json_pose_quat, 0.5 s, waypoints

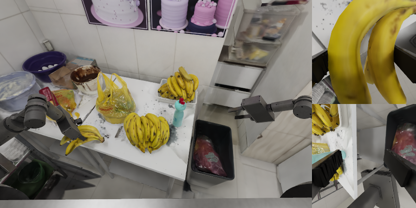R 581 -451 131, 36 59 -72, -18 -71 -68, 65. L 476 403 107, 11 -13 -99, -77 -64 0, 78. Base. Camera 61 -1 807, 66 0 -75, -1 -100 0
{"right": {"position": [0.581, -0.451, 0.131], "rotation": [0.347, -0.915, 0.152, -0.137], "gripper": 0.065}, "left": {"position": [0.476, 0.403, 0.107], "rotation": [0.035, 0.903, -0.422, 0.077], "gripper": 0.078}, "base": [0.000, 0.000, 0.000]}

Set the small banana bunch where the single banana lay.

{"right": {"position": [0.582, -0.450, 0.131], "rotation": [0.347, -0.915, 0.151, -0.137]}, "left": {"position": [0.476, 0.401, 0.111], "rotation": [0.035, 0.902, -0.422, 0.081], "gripper": 0.075}}
